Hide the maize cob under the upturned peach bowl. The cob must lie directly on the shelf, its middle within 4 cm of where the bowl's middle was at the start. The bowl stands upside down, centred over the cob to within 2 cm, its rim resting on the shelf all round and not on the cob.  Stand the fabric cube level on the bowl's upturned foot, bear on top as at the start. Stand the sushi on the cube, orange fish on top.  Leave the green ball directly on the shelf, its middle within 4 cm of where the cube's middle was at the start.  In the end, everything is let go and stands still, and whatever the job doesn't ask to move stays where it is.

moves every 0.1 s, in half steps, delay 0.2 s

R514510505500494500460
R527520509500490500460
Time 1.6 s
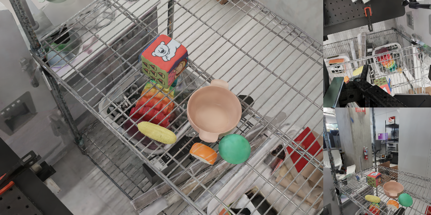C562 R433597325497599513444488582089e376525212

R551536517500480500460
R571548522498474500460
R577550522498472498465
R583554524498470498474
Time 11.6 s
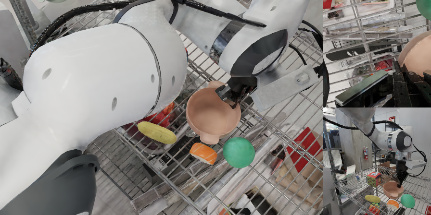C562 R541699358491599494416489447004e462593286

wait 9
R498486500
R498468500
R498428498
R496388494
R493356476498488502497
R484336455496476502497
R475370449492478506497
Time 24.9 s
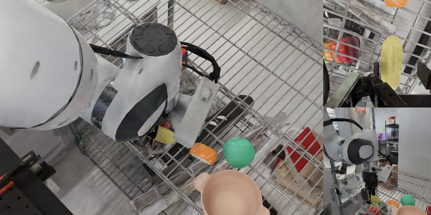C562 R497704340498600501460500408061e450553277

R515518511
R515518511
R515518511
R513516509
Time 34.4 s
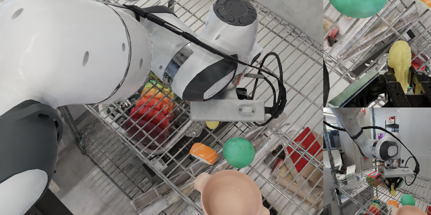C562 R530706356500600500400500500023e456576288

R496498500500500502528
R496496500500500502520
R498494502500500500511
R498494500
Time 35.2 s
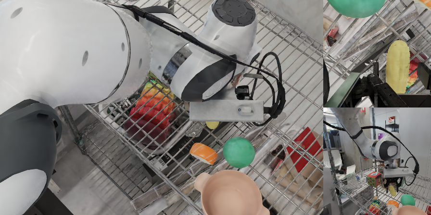C562 R529706356500600500400500500061e455575288

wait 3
R502482502
R502462502
R500436496494492502500
R493418488488486505500
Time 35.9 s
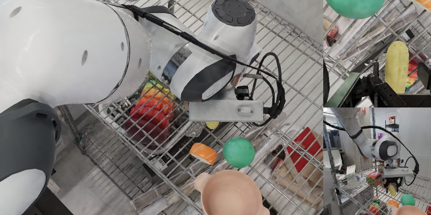C562 R529705356500600501400500500061e455574288

R487432475476474507500
R486452467468464508500
R486476465464458508500
R492492468462456508500
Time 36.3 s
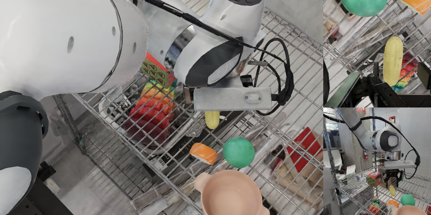C562 R528695354497600494401497491061e454570287

R498500470462454506500
R506502472462454506500
R511504473462452504500
R515506473462452504500
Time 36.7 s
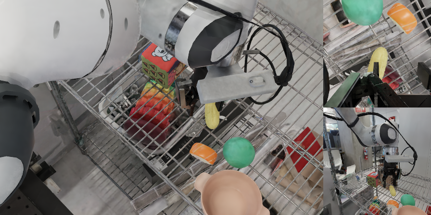C562 R523692349494597478405487470061e452570288

R515506475462452504466
R515504475462454502466
R515502475462454502469
R515500475462454502478
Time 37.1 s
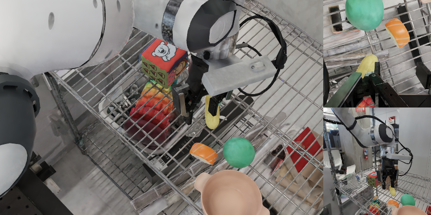C562 R521691344496592462416477452049e451573291

R515498475460452502487
R517498475460452502500
R515498477462452502500
R515496477462454502500
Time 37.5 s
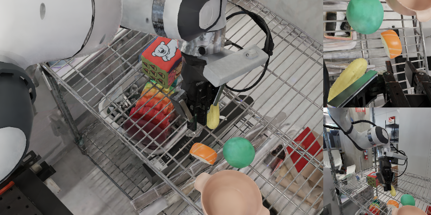C562 R519691339503585447430464438026e448575295

R515494475462454502500
R513492473460454504500
R510492471460454504500
R508492472460452504500
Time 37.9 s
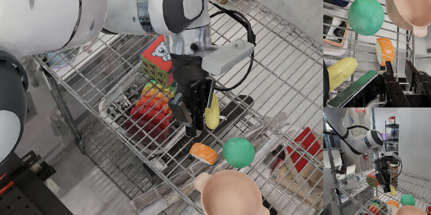C562 R519690336513576436447451431026e445577298

R506490470462452502500
R504488470462452502500
R504484468462452502500
R502480470464452504500
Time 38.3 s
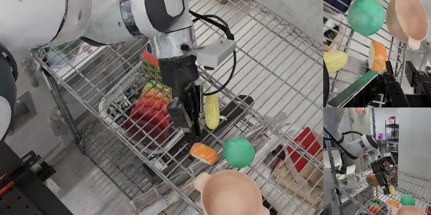C562 R518691332526565429466437430026e442577300

R502476470464452504500
R502474472466452504500
R503474474468452504500
R503476476468450506500
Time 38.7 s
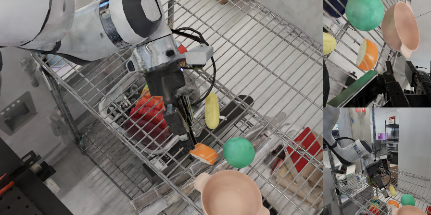C562 R516690327540553425484424437026e438575302

R503476476468450506500
R503478476468450506500
R501478478468450506500
R501478478468450508500
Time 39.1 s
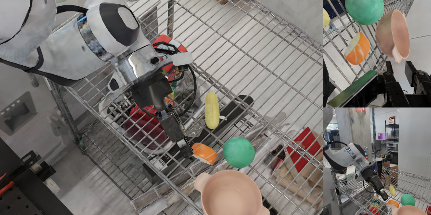C562 R515688322554543428501414449026e433571302

R501476482470452508500
R501476486474456505500
R503478490478462505500
R504478494480464505500
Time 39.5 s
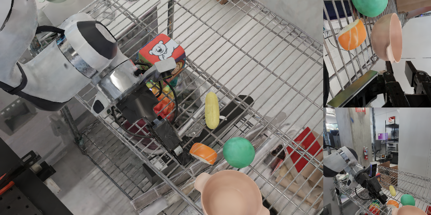C562 R513688318567535435515407466026e430567302

R506480496482466505500
R508480502486472503500
R508482504488476503500
R510482507490476503500
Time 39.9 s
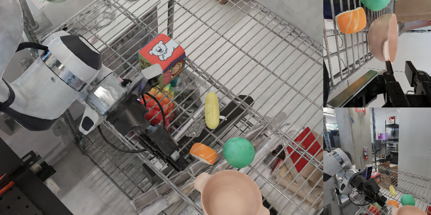C562 R512687315575531441522405478026e427564301

R513484511494482500500
R513486513498486498500
R515486517500490498500
R517488521500492498500
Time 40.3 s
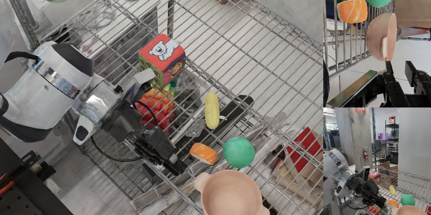C562 R511686313578530445525404484026e426562301

R517488521502492498500
R517488521502492498500
R515490517502494498500
R509492512
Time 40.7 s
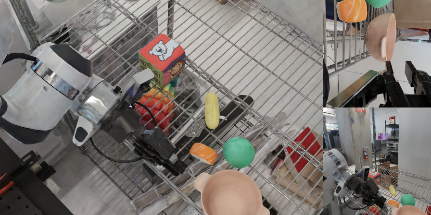C562 R512685314579529446525404484026e426561301

R504498508
R502500504
hold
hold
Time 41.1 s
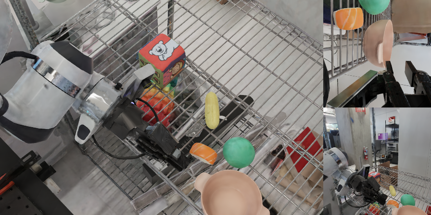C562 R513684316580529448525404484026e426561301

hold
R510514503500506500500
R520526505500512500500
R532542506500518500500
R536556506500524500500
R534558502498524500500
R532554496498522500500
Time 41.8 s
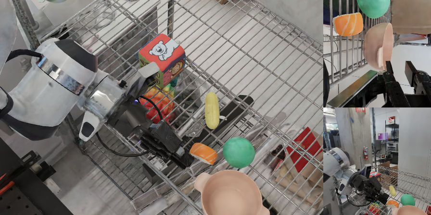C562 R516686317578530446524405482026e427564302

R526546491496518498500
R521536487496516498500
R513528485496514498500
R509522483498514498500
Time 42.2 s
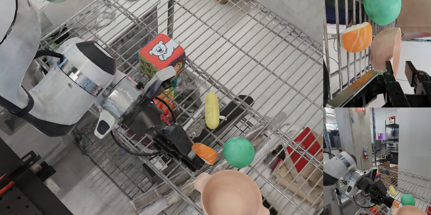C562 R521691317576530442524405481026e431570303

R507520484498512500500
R507518482498512500500
R509518479498510500500
R507518482498510500500
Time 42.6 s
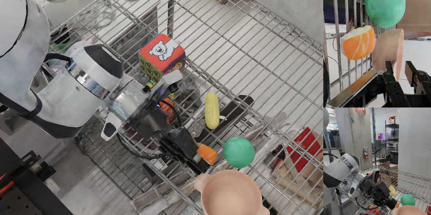C562 R523692316575530441523405481026e432572304

R503518486498510500500
R499518490498508500500
R498518492498508500500
R498516492498508500500
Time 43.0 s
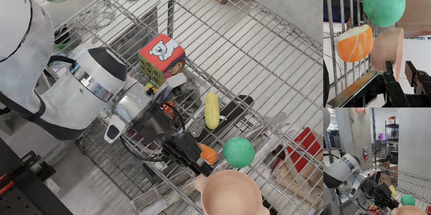C562 R525693314574529440523404481026e433573303

R498516494498508500500
R498514494498508500500
R498510494
R498504496
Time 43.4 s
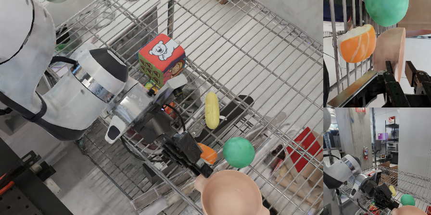C562 R525694314573529438523404481026e433574304

R496500498
R496498500
R496496500
R498498500
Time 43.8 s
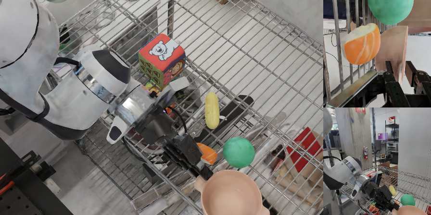C562 R525695314572529437522404481026e434576304

hold
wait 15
R496500494500492500500
R494500492500486500500
R494498492502478500500
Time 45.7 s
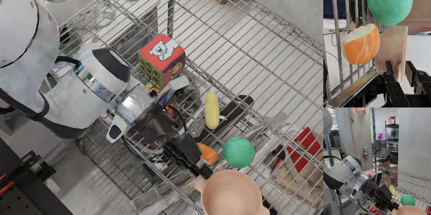C562 R524695313572529437522404481026e434575304

R494498494504472500500
R494500494504472498500
R494498494506472498500
R496498496506480496500
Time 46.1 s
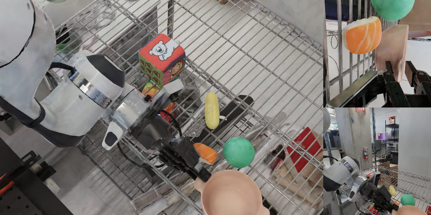C562 R523695312577529443525404485026e433572303

R498498498506486496500
R500498502506490496474
R504498506506492496474
R506500508506492496477
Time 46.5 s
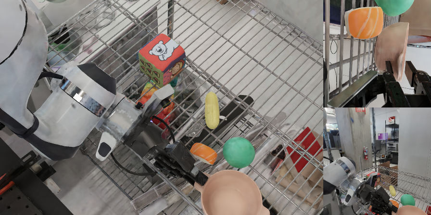C562 R522695310580529447526404487024e432569303

R508500508506492496487
R504504506506494498492
R502506506504496500492
R500508506502498502493
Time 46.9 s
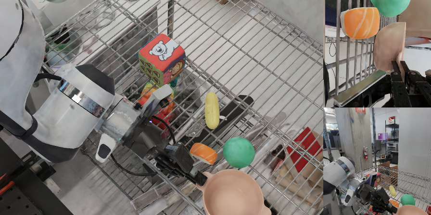C562 R523694311582528449524404486008e431569303

R500508506
R500508504
R500508504
R500508504
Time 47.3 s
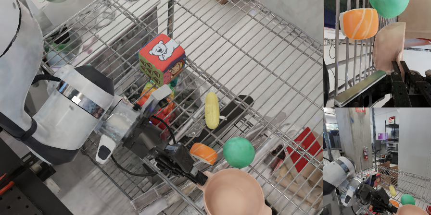C562 R523694311582528450524404485008e430568303

R504492502
R508476498
R512454495504500500493
R514432491508502498493
R509414489519504489493
R504402492529506484494
R496400492539508480495
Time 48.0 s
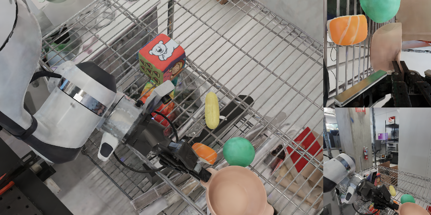C562 R525688312583530452523405481006e430563300

R492398492543510478500
R492404496545512476500
R492412500545512474500
R490432507547512473497
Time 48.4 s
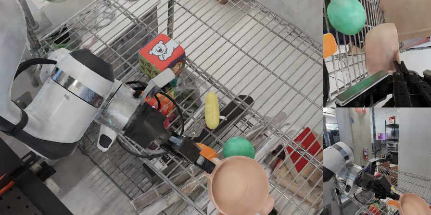C562 R525677313584533456514410460004e428554295

R491446511547512475497
R491462517547512475497
R493472520547514475497
R495476522547514475497
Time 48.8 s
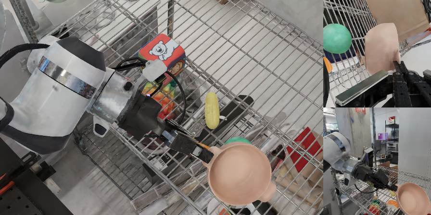C562 R523670316585535460503422438004e425548291

R495478524549514477497
R496478528549514477497
R498478530549514475497
R498478530549514475497
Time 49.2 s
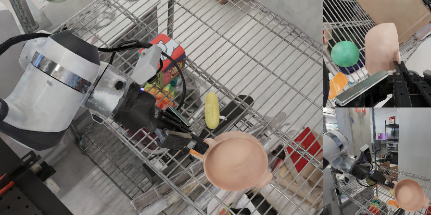C562 R521670321586537465493440420004e424547291

R498478532549514475497
R498478534549514477497
R500478536549514477497
R502478538551514477497
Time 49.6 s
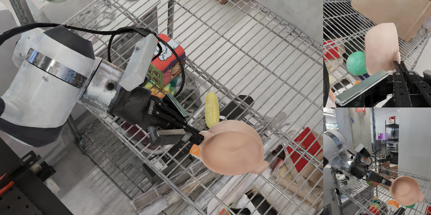C562 R519670325587538469483463408004e423547291

R504478540551514477497
R504478540551516479497
R504478540551516479497
R504478542551516479497
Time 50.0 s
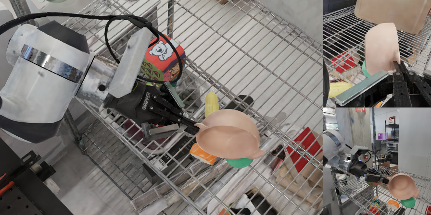C562 R518670330588539474476490404004e422547291

R504478542551516479497
R504480542551516481497
R504482542551516481497
R504482542551516483497
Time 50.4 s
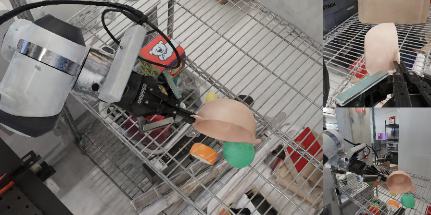C562 R516670336589539478469517406004e421547292

R504482542553516483497
R506484542553516483497
R506484542553516483497
R506484542551516483497
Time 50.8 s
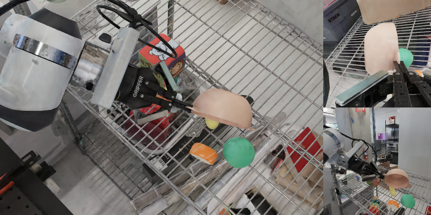C562 R514670341590541483464543417004e421547292

R506484544551516485497
R506484544551516485497
R506486544553516485497
R506488544553516485497
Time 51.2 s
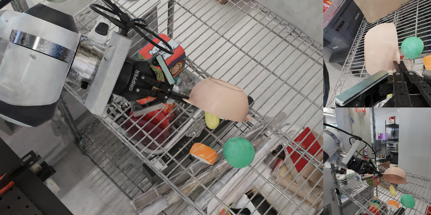C562 R513669346590541487461564434004e420547292

R506490544553516485497
R508500542551516485497
R510508540551516485497
R512524535551516487497
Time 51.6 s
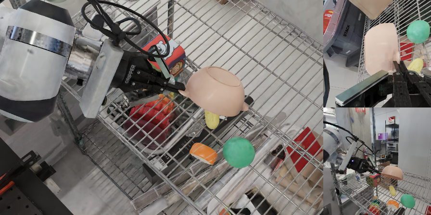C562 R511669351591541492460581457004e420547293

R514534533549516487497
R517528527536514490497
R519528523530512490497
R519522521524510491497
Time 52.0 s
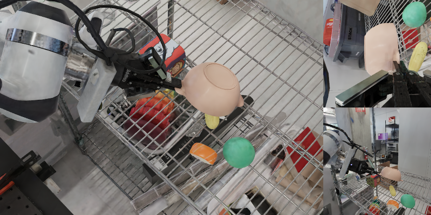C562 R510673354591541496459589480004e420549294

R519520519520508491497
R519518517518506491497
R519512517514506491497
R521510515512506491497
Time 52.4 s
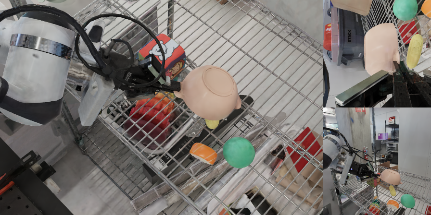C562 R510677355591541498459591492004e421552297

R521510515512506491497
R521512515512506491497
R521510513508504492497
R521506513506504492497
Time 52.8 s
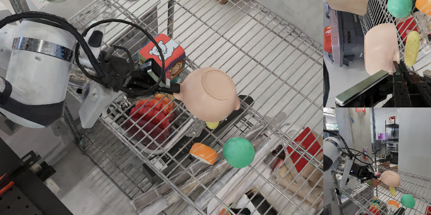C562 R510680356591541499459591498004e421554298

R521500513502502492497
R521496513502502492497
R521494513500502492497
R521494511500504492497
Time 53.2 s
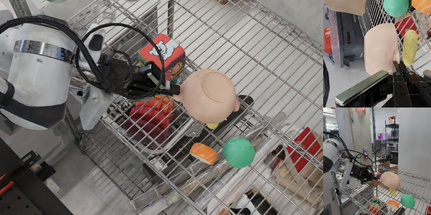C562 R510681356591541499459591500004e421555299

R519496509500504492497
R516496503500504492497
R508498500
hold
